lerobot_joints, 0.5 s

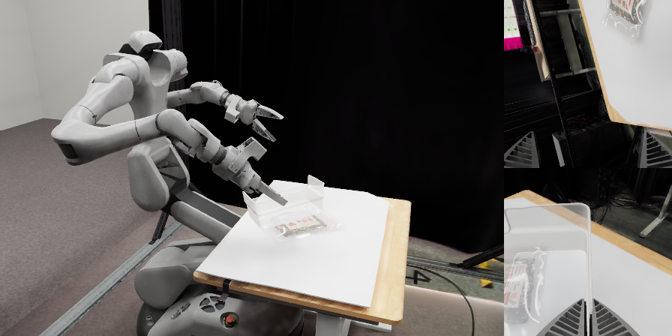R joints -83 -69 4 -119 59 -54 20, 575 -247 196, 61 45 -65, 61 -79 3, 3. L joints 145 12 -38 -163 59 -13 -36, 397 284 266, 92 -12 -38, -34 26 -91, 102. Camera 896 -1407 737, -32 88 -34, 94 34 0
{"right_j1.pos": -82.7, "right_j2.pos": -68.9, "right_j3.pos": 4.2, "right_j4.pos": -119.0, "right_j5.pos": 58.7, "right_j6.pos": -53.7, "right_j7.pos": 20.1, "right_grip.pos": 3, "left_j1.pos": 145.1, "left_j2.pos": 11.7, "left_j3.pos": -37.6, "left_j4.pos": -162.6, "left_j5.pos": 58.7, "left_j6.pos": -13.3, "left_j7.pos": -36.1, "left_grip.pos": 85}

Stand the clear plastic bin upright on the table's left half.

{"right_j1.pos": -95.6, "right_j2.pos": -63.4, "right_j3.pos": 15.4, "right_j4.pos": -132.5, "right_j5.pos": 50.6, "right_j6.pos": -40.7, "right_j7.pos": 18.1, "right_grip.pos": 0, "left_j1.pos": 137.1, "left_j2.pos": 25.8, "left_j3.pos": -46.7, "left_j4.pos": -159.0, "left_j5.pos": 49.1, "left_j6.pos": -17.0, "left_j7.pos": -40.4, "left_grip.pos": 74}
